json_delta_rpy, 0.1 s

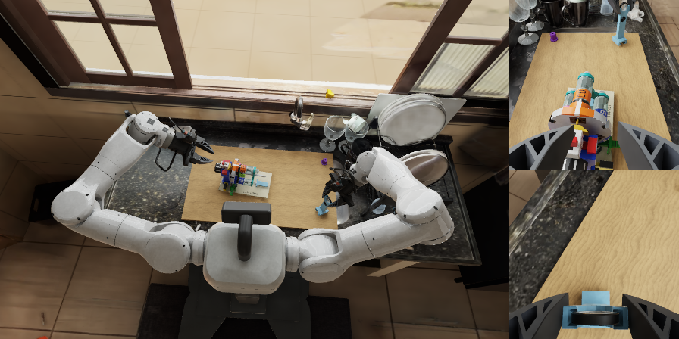R 269 -308 138, -24 45 -86, 89 45 -2, 40. L 367 162 269, -1 -79 -61, -100 1 0, 43. Camera -178 -25 1209, 47 2 -88, 6 -100 1

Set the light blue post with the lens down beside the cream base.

{"right": {"position": {"x": 0.0, "y": 12.4, "z": 1.8}, "rotation": {"roll": -0.4, "pitch": -0.2, "yaw": -1.7}, "grip": 0.00}}
